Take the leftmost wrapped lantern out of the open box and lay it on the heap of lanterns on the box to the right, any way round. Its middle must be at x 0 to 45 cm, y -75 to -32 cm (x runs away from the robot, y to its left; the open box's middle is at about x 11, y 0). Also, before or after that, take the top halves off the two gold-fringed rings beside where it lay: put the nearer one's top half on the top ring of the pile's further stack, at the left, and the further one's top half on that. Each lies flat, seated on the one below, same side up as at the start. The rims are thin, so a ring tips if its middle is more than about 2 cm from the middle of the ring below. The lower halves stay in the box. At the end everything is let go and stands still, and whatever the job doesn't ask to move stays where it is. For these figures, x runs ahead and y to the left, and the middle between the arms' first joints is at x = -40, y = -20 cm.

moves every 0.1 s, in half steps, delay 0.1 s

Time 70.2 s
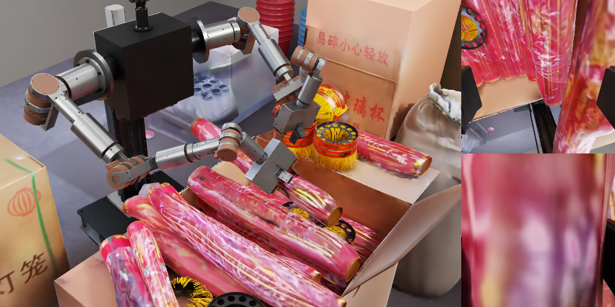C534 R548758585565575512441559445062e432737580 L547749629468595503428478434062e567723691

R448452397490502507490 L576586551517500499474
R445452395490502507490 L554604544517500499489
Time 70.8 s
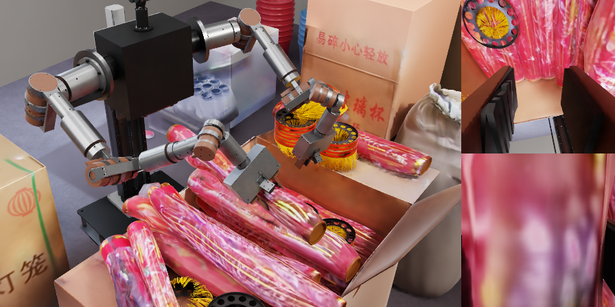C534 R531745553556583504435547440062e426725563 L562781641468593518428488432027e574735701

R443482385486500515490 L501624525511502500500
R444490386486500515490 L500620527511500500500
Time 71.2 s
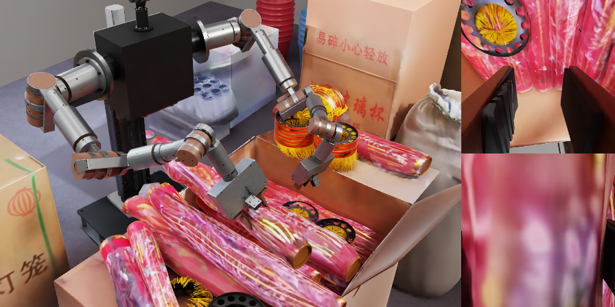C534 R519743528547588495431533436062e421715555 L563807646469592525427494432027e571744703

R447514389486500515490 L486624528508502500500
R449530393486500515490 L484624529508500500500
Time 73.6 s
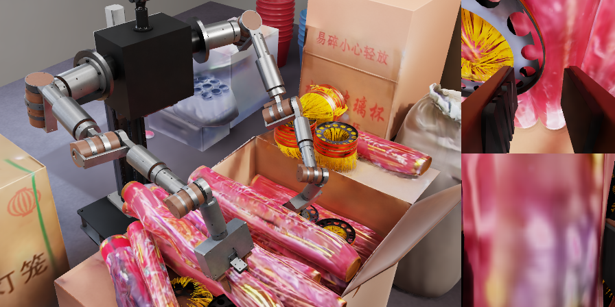C534 R507771500529595489429514431061e424701556 L558848655469590532427500432026e558752699

R499522499494502495490
R493524496494500497490e472580486
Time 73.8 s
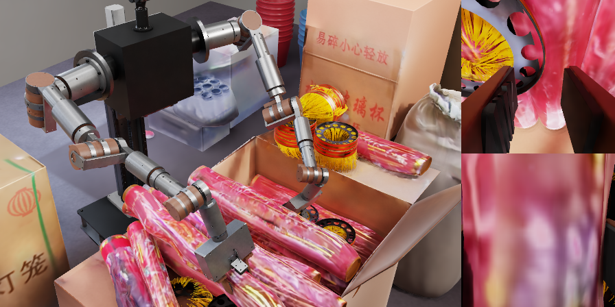C534 R507772500532594487429515431061e422707555 L558848655469590532427500432026e558752699

R496518499
R499512501499500499490
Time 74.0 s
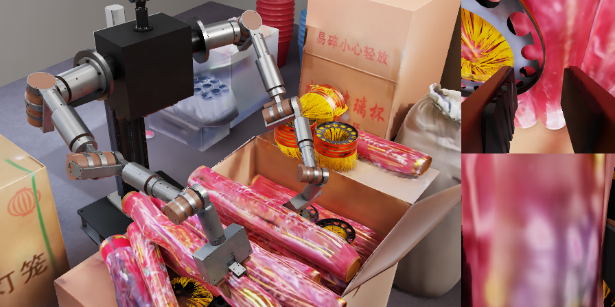C534 R506775499532594486429514431061e420715554 L558848655469590532427500432026e558752699

R500504500
hold
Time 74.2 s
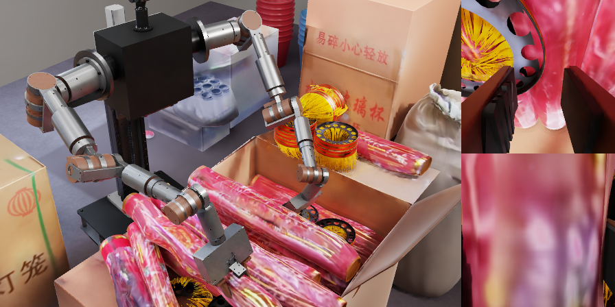C534 R507775500533593485430514430061e419717554 L558848655469590532427500432026e558752699

hold
hold
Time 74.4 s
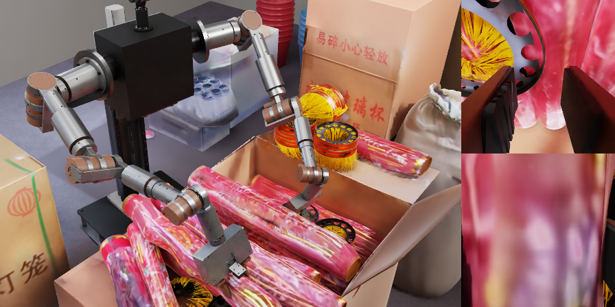C534 R507775500533593485430514430061e419717554 L558848655469590532427500432026e558752699

R500500500500500500514 L492516506
R500500500500500500511 L488532513
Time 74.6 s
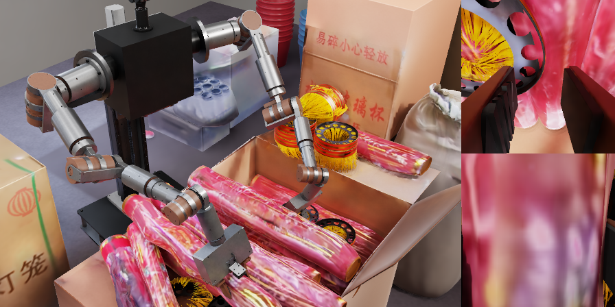C534 R507775500533593485430514430063e419717554 L558848654469590532427499432026e558752699

R496488502500502500507 L484542518e480506492
R492476503 L482544516e475502485
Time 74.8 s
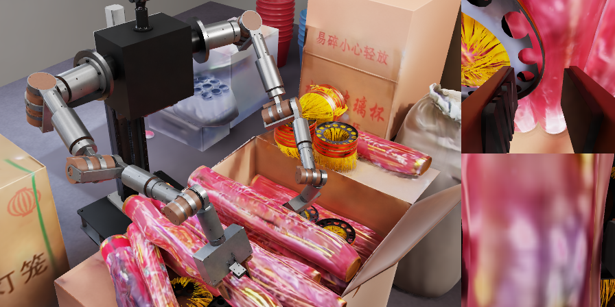C534 R507775500533593485429514431073e419717553 L556852656470590532427499432026e557753700

R485460505 L486534515503500500491e477498484
R479448508 L489524512503500500491e479496484
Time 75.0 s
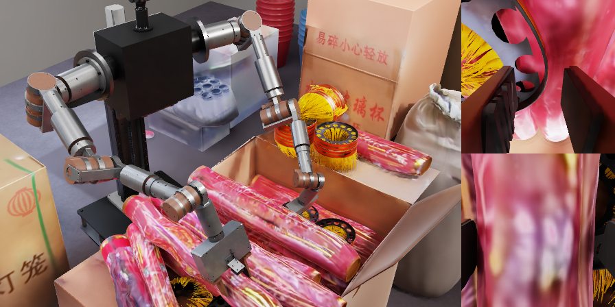C534 R505771500533593485429514431073e418718552 L555857658470590532427500432024e556754699

R461436513 L492510503500500500479
R444426522 L499502501500500500481
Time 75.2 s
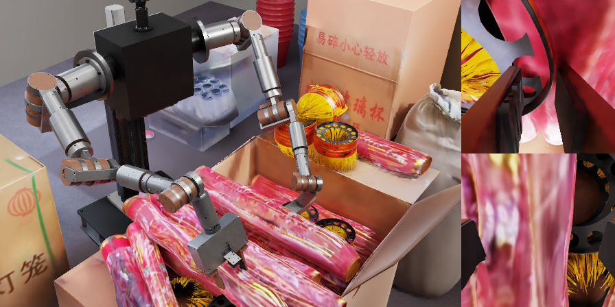C534 R502765502533593485429514431073e415719550 L553859658469589533427500432011e554754698

R436436523 L499492501e507506510
R434450524 L500480500
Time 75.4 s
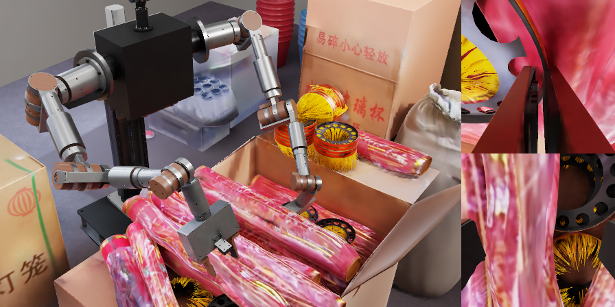C534 R496757505533593485429514431073e410722547 L553858658470589533427500432003e555755699

R450468516 L501488501
R466480510
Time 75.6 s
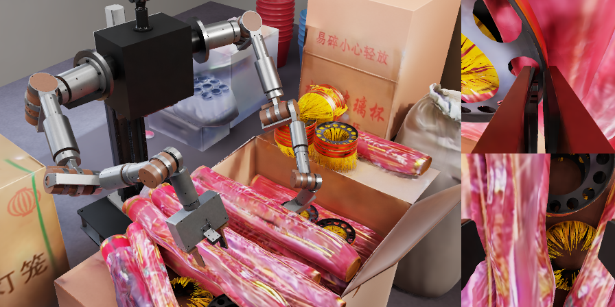C534 R490753507533593485429514431073e406724545 L553856658470590533427500432004e556756701

R485492505
hold
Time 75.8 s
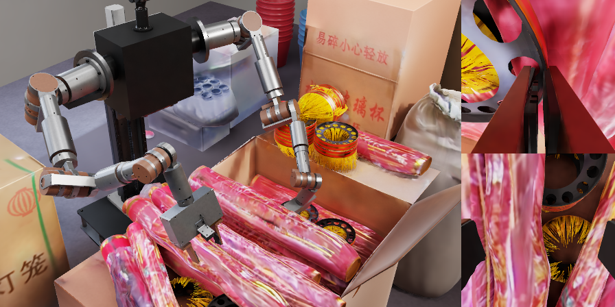C534 R487751508533593485429514431073e403725544 L553856658470590532426500432004e557756701

hold
hold
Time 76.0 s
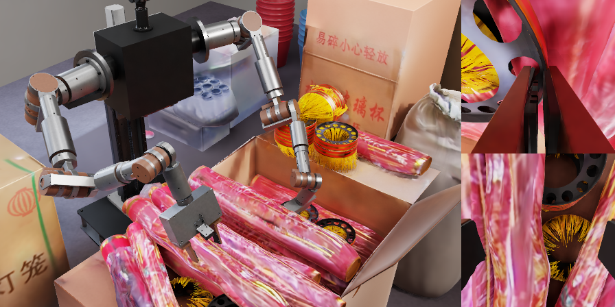C534 R487751508533593485429514431073e403725544 L553856658470590532427500432004e557756701

L500476500
L500454500
L504424490500504500497
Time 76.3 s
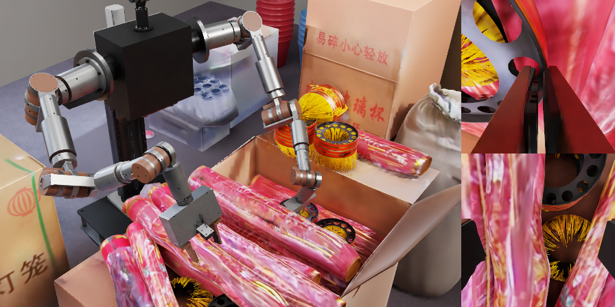C534 R487751508533593485429514431073e403725544 L553853658470589533427500432004e559757703

L505400480500506500497
L506390473497508500497
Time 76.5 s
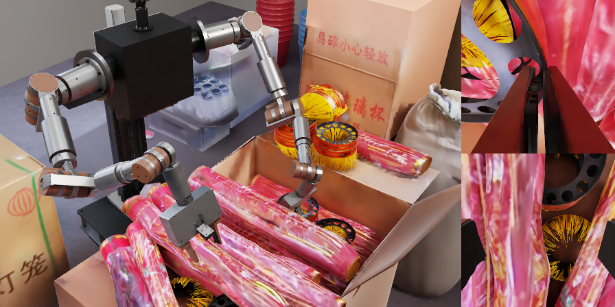C534 R487751508533593485429514431073e403725544 L553844657470589534426500433004e562757706

L504384472497508500497
L504378472500510500497
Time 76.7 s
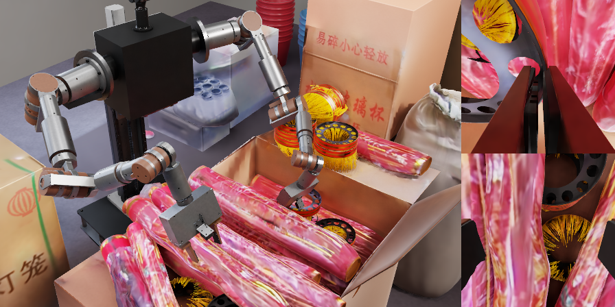C534 R487751508533593485429514431073e403725544 L553832655471589535423500436004e565753705

L505378474500510500497
L503376476499510499497
